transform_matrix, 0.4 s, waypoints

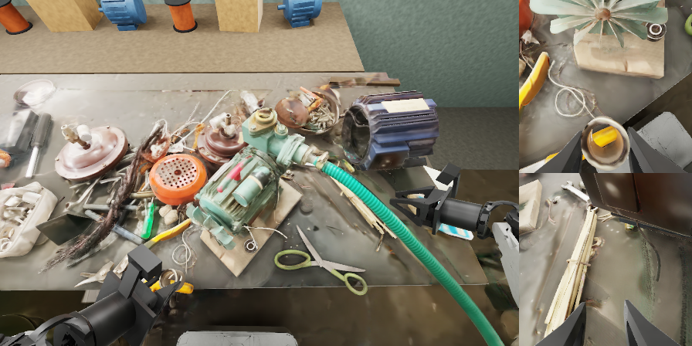R 532 -446 60, 53 64 -55, 63 -73 -25, 30. L 342 69 114, 48 -33 -81, -56 -83 0, 35. Camera 321 -110 556, 50 2 -87, 1 -100 -1
right matrix: 0.567 0.631 0.529 0.532 0.217 -0.734 0.643 -0.446 0.794 -0.250 -0.554 0.060; gripper: 0.030
left matrix: 0.672 -0.562 0.482 0.342 -0.455 -0.827 -0.330 0.069 0.584 0.002 -0.811 0.114; gripper: 0.035

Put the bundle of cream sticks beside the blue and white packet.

right matrix: 0.589 0.589 0.553 0.545 0.149 -0.752 0.642 -0.394 0.794 -0.296 -0.531 0.047; gripper: 0.042
left gripper: 0.000
